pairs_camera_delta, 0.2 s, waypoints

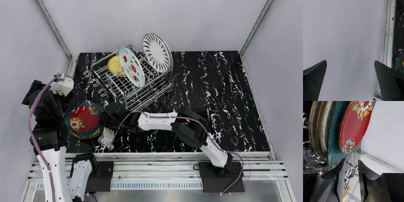R -248 81 945, -82 16 55, -56 -44 -70, 19. L -411 -21 716, -47 -60 65, 67 25 70, 86. Camera 963, -1 -50 -86

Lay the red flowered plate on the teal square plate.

R: position x=+10 y=-10 z=-20 rotation rx=-0.8 ry=-0.9 rz=+2.2 grip=+40 | L: position x=+0 y=+0 z=+0 rotation rx=+0.0 ry=+0.0 rz=-0.1 grip=+1
